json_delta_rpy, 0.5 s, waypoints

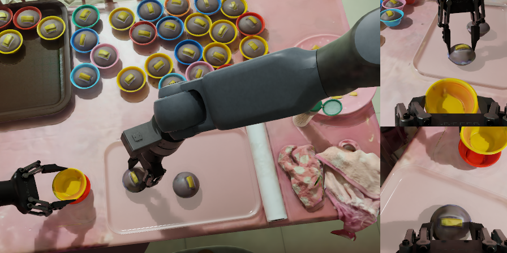R 328 151 31, -17 39 -90, 92 40 0, 51. L 322 297 64, 18 -72 -67, -97 -24 0, 74. Camera 121 47 915, 34 -4 -94, -11 -99 0

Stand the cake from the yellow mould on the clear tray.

{"right": {"position": {"x": 0.0, "y": -0.5, "z": -0.1}, "rotation": {"roll": 0.0, "pitch": -0.3, "yaw": -0.2}, "grip": 0.64}, "left": {"position": {"x": -0.4, "y": 0.2, "z": -29.0}, "grip": 0.69}}
